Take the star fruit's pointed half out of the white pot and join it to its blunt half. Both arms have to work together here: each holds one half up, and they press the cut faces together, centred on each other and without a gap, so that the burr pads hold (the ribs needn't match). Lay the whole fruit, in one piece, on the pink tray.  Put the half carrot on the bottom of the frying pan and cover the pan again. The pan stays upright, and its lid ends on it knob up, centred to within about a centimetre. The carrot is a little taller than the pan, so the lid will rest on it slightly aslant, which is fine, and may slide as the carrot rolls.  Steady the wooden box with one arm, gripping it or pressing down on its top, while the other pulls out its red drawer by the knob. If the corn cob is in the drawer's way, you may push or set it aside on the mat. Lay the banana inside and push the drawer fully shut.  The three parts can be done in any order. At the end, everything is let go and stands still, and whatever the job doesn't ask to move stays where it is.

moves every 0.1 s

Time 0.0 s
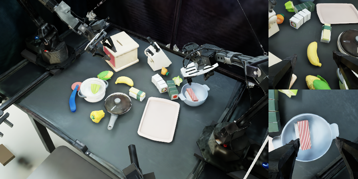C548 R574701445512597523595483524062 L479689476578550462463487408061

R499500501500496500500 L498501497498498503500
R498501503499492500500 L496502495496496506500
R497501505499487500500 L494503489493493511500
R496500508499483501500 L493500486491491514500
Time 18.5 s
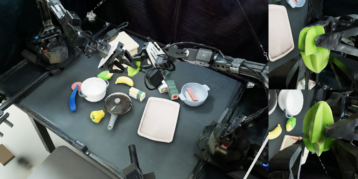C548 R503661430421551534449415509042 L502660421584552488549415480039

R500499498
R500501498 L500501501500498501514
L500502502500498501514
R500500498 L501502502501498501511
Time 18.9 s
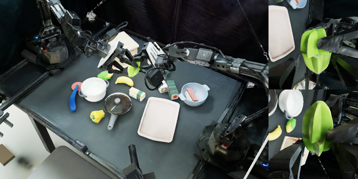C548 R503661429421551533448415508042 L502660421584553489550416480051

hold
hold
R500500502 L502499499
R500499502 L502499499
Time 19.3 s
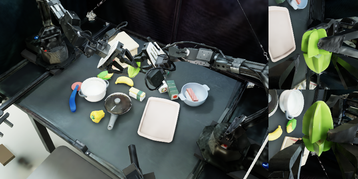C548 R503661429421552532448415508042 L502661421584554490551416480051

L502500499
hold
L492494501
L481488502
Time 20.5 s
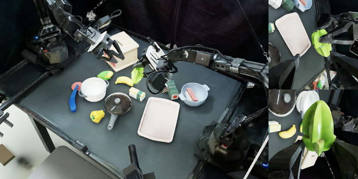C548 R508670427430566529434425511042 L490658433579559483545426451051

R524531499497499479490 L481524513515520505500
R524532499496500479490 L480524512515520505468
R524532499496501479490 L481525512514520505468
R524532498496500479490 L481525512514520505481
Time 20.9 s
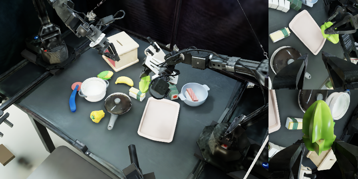C548 R516681426450583524417446514042 L487664440572566479535439429021

R524532498497500479490 L481525512514520505500
R525531498497500479490 L481524513514519506500
R525531498496500479490 L481524512514519506500
R525531498496500478490 L481525512514519506500
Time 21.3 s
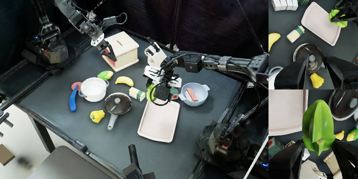C548 R524693424473594519406470515042 L484670448565573478520456413020

R525532498496500478490 L481524512514519505500
R524534497496500479490 L481525512514520505500
R523535498497500480490 L481525512514519506500
R516523499498500488490 L485519506508513505500
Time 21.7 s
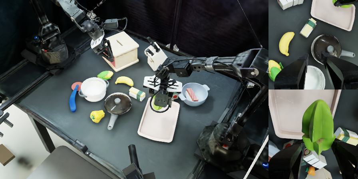C548 R531704423496599515401494515042 L481676454557579479502472404020

R512524499499500492490 L485519505509513505500
R511530500499501493490 L483520508511516505500
R511535498499501494490 L482524512513518505500
R508533498499501497490 L482524513514519505500
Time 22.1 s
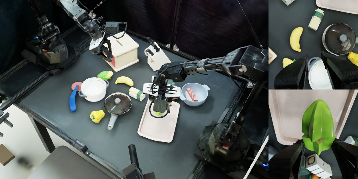C548 R532714423503599514401501515042 L478681460551584482486487402020

R506526499 L482525513514519506500
R506520499 L481525513514519506500
R507512499 L482525513514518506500
R508507499 L482524513514518505500
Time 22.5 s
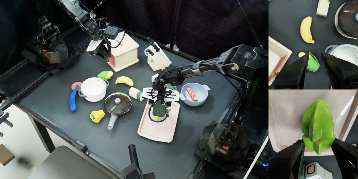C548 R532719423502599513401500515042 L475687467544589488466504406020

R508503499 L482524514514519506500
R508503499 L483524514514519506500
R507503499500501499515 L483525515515518506500
R507502499500501499515 L483526514515519506500
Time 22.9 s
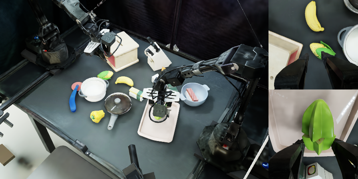C548 R533720423503599513401501515048 L473692474539592496447519418020

R506502500500501499513 L482527514515519506500
R504500500 L483526515515519506500
R502489500 L483527515515519506500
R502478498 L483526516515519506500
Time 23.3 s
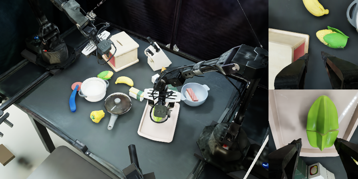C548 R534719422504599513401502516055 L470699481535593506430531436020

R500466502500499500500 L483527513513517506500
R497458506500497500500 L484529510511514505500
R496458508500497501500 L486528507510513505500
R498469522500494499500 L488530504507510504500
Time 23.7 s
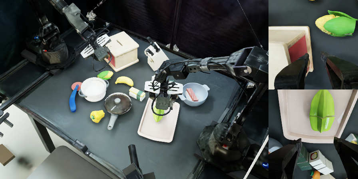C548 R535707423505599513401504512055 L468705487534593514421536451020

R500479535501492498500 L488533500505508504500
R502487543501491497500 L488535498503506503500
R502493545500490497500 L489532496501504503500
R502495546500489496500 L489530496501504503500
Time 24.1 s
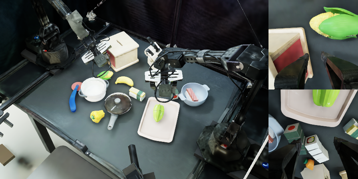C548 R536703436508599513400508500055 L468714488534593516418537456020

R503496546500490496500 L489527495500503503500
R502496531500493497500 L489520495500503503500
R502496532500493498500 L490513492500502503500
R501495537501491498500 L492509489
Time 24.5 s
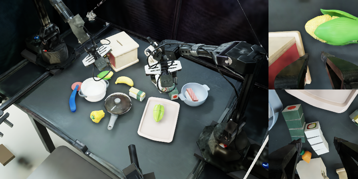C548 R537703448511599513401512489055 L468718488533593516418537456020

R503496544501490497500 L493508486500502502500
R502496533501494498500 L494506486
R503496533501493497500 L496505484499503502500
R502495538501490496500 L497505483499502502500
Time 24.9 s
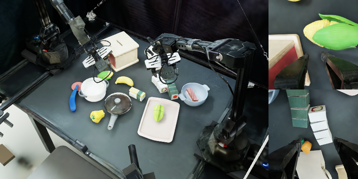C548 R538703459513598514404516479055 L469719486533593517418537456020

R503495544500489496500 L498504480
R503495532501493498500 L496504483499503502500
R504496533501494498500 L495505484
R503497537501491497500 L496505484
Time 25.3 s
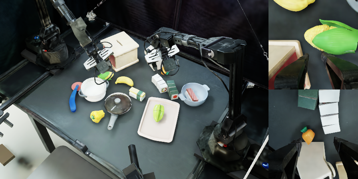C548 R539704470516598514407520469055 L470719483533593517418537456020

R505497542501490496500 L496505483
R506504533501493498500 L494505485
R505511522502497499500 L493504488
R502507513 L492492491
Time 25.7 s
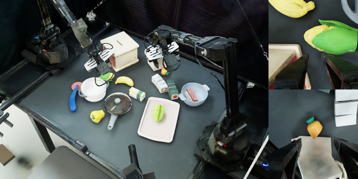C548 R541708479518597515410522463055 L471719481532593517417536457020

R500500508 L491481493
R500496506 L492469490499503501500
R500495506 L494463487499504502500
R500495505 L495461484498505503500
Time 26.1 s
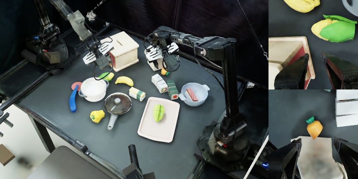C548 R541709480518597515410523463055 L471707481532593517416536459020

R501495505 L494475486498505502500
R500494505 L498486474498508504500
R501496503 L502492461498513507500
R500496502 L504493455498515508500
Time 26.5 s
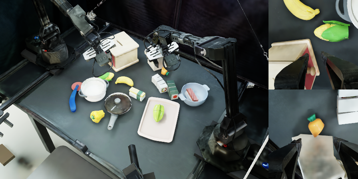C548 R541708481518597516410523463055 L473700475529595514412532466020

R500497501 L505494452497516509524
R499498501 L505495450497516509524
R499498500 L504497452498516509514
L504497451498516509500
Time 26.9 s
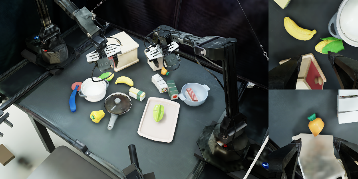C548 R541708481518597516410523462055 L478698462521597508404523481043

L504496450498516509500
L503496451497516508500
L503496450497516509500
L503495449498516509500
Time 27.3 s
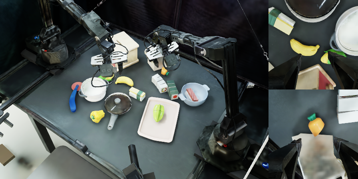C548 R541708481518597516410523462055 L483696449513599505401513497043

L501495451498516509500
L499496452497515508500
L498498456497514507500
L496499461498512507500
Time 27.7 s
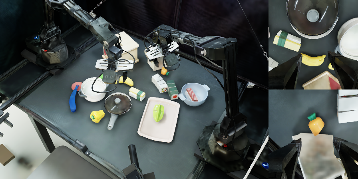C548 R541707481518597516410523463055 L487694438505600503401505512043

L495498465498510506500
L493499469498509505500
L491498475497507503500
L489503479497506502500
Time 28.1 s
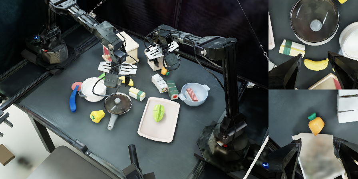C548 R541707481518597517410523463055 L489694433501600502402501517043

L488506481498505502500
L488506482498505501500
L488506482498505501500
L488505482498505501500
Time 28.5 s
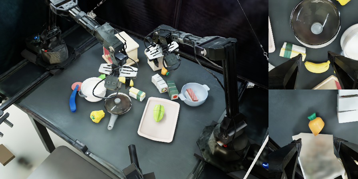C548 R541707481518597517410523463055 L489696432501600502402500519043

L488506483498504501500
L488506483497504501500
L488504483497504501500
L486504484498504502500
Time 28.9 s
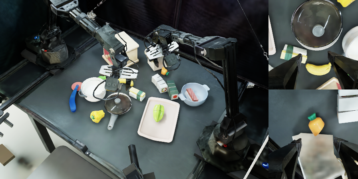C548 R541707481518597516410523463055 L489698431501600502402501519043

L486502486498504502500
L486501486498504502500
L487501486498504501500
L487500486498503501500
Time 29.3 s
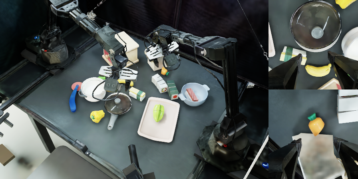C548 R541707481518597516410523463055 L488698430500600501402500521043

L488501488499503501500
L492500494
L497500498
hold
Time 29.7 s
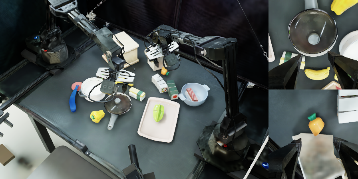C548 R541707481518597516410523463055 L486698427500600500403500523043

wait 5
R501501500500503502500 L498507495
R502501500501506505500 L497516491
R504501499502512508500 L498529492
R507500499503517510500 L499539496
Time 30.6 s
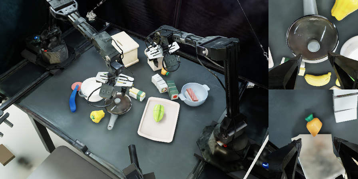C548 R541708480513598517406517471055 L485704425500600500403500524043

R507501500502513508500 L500532500
R507501500502514508500 L501524501
R507502499503517510500 L501521501
R508501499504520512500 L501515501
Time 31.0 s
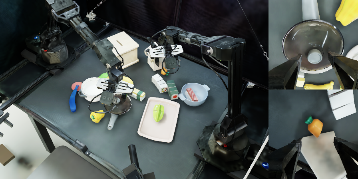C548 R543708479505598519401507489055 L485712425500600500403500524043

R508501499504520513500 L500509501
R508502499503520513500 L500505502
R507502499503520513500 L500504501
R508505500503521513500 L501503501
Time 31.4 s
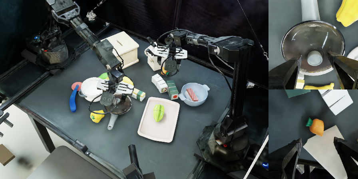C548 R545708479495597523401491513055 L485713425500600500403500524043

R507507500503521513500 L501504502
R503521504502515509500 L501502501500499500460
R499533508501508505500 L500502500500500500460
R498536508499504502500 L500502501500500500470
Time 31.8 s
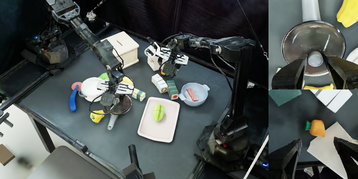C548 R545713480489595528405481526055 L485713425500600500403500523025

R499533506498503500500 L500502501500500500476
R500529506 L500501501500500500476
R501521504 L500490500500500500476
R501512504 L500479501
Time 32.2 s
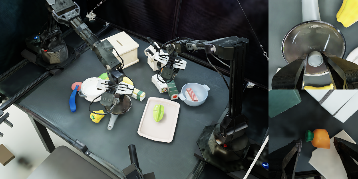C548 R544721481489596527406481527055 L485713425499600501403499523025

R501508502 L497466504
R501507502 L496453504
R501506502 L497451505497500498490
R501506502 L490464513497500498490
